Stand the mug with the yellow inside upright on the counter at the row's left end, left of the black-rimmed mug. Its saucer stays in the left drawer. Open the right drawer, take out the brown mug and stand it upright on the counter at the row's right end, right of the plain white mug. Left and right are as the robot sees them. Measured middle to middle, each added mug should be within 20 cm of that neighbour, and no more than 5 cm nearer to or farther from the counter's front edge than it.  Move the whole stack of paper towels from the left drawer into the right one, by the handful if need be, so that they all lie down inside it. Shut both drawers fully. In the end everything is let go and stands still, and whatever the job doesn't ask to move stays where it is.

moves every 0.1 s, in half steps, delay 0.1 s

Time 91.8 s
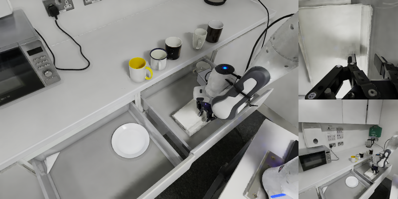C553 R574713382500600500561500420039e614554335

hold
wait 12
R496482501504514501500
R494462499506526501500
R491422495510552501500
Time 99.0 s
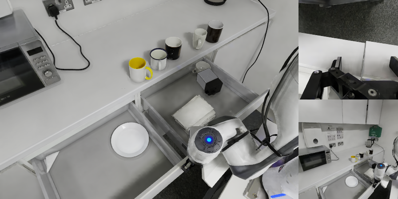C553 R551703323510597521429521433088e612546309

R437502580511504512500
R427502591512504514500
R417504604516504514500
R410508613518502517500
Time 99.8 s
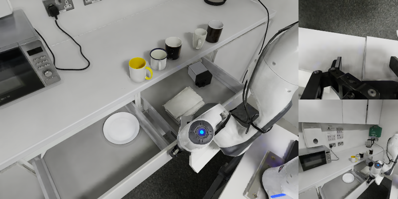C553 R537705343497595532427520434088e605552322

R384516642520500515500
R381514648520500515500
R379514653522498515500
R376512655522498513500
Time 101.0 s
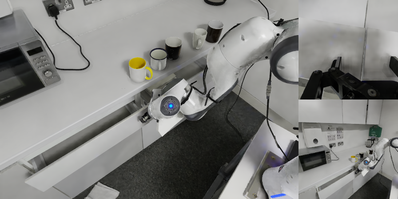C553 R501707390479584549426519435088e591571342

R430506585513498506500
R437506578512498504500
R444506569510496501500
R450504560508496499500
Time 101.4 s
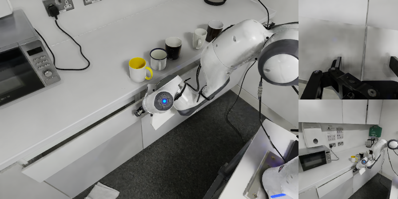C553 R495708398476582552425519436088e588576345

R457504553508496499500
R461504547506494499500
R469504538506496499500
R473502533506496499500
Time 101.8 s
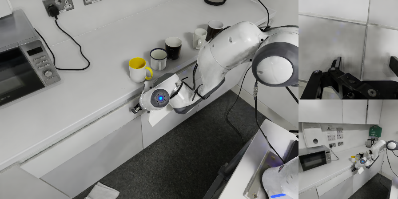C553 R492708402476582552426519436088e587579346

R478502527504506499500
R481502524504514499500
R483500524506512499500
R483500522508510497500
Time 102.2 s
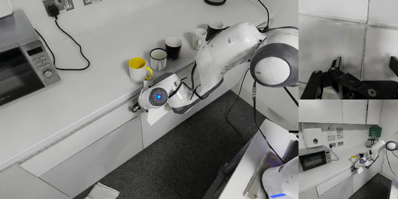C553 R491708402477582552424518438088e586580346

R483500522508506497500
R485500522508504497500
R485498522508504499500
R485498522508504499500
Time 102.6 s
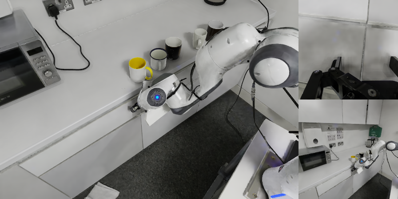C553 R491708402478582553423519439088e586580346

R485498520506504499500
R487498518506502499500
R490496515
R490496515
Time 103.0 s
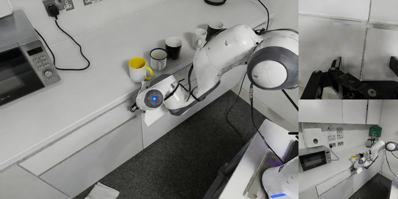C553 R490709403480581555422521441088e585581345

R490496515
R490496515
R490496515
R490496515
R490496515
R490496515
R490496515
R490496515
R505488495
R519480476
R539462451
R560446425
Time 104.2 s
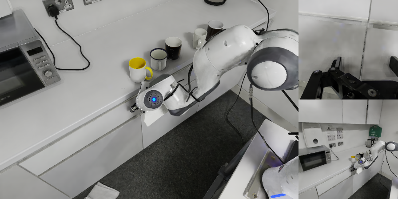C553 R490708402480581555422521441088e585578343

R581426406
R599412396
R597416406
R592428417
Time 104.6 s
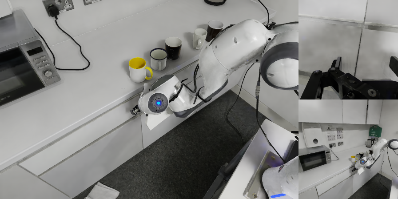C553 R494699393479580556422521441088e588571338

R579454438
R565476452
R553492463
R545500468
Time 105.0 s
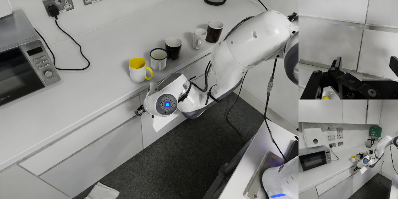C553 R499693389478579557422521441088e593564333

R540502471
R538500473
R536500475
R529500478
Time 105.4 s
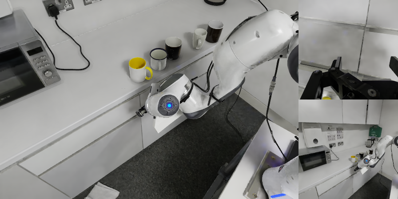C553 R501693387479580557422522441088e594562332

R520504485
R511506491
R504506499
R498506502
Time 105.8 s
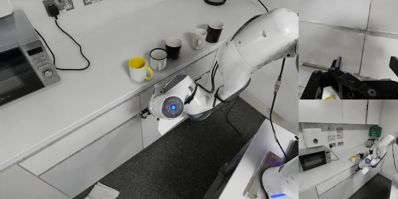C553 R505693385480580556422522441088e595561331

R494504501
R494504501
R494504501
R494504501
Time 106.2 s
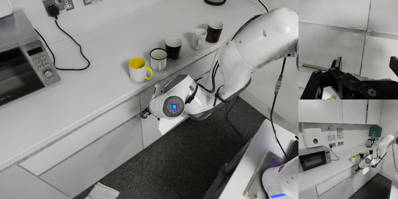C553 R505693385480580556422521441088e596561331

R494504501
R494504501
R494504501
R494504503
R496504503
R496504503
R496502503
R496500503
hold
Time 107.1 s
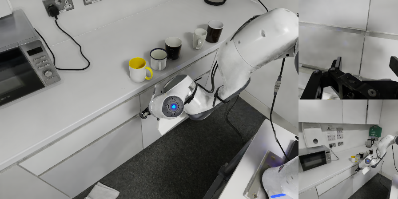C553 R504693385480581556422521441088e595561332

hold
hold
hold
hold
hold
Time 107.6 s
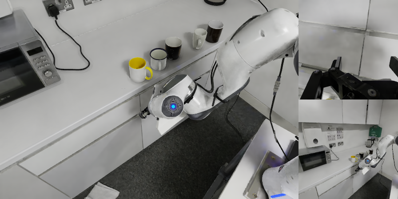C553 R504693385479580556422521441088e595561332

done
